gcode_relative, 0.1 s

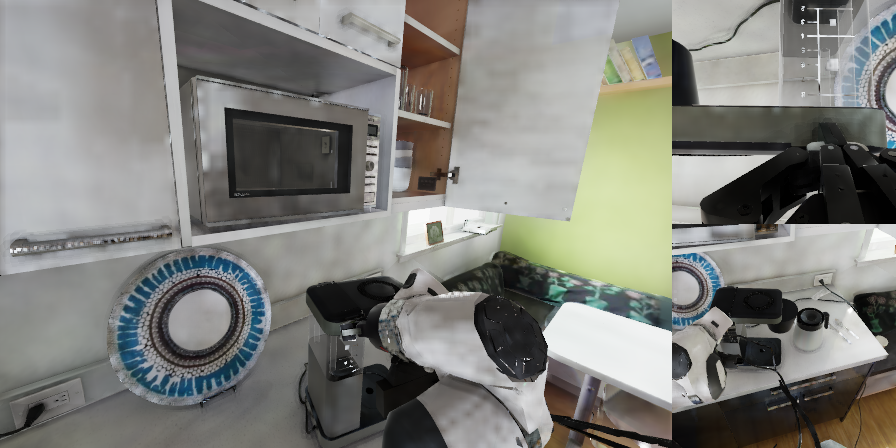R 523 313 332, 85 -14 -50, 16 99 0, 1. Camera 137 613 647, 83 -52 -21, -53 -85 3

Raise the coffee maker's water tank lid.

G91 G1 X0.2 Y-0.3 Z8.2 A0.0 B0.0 C0.0 S0.9
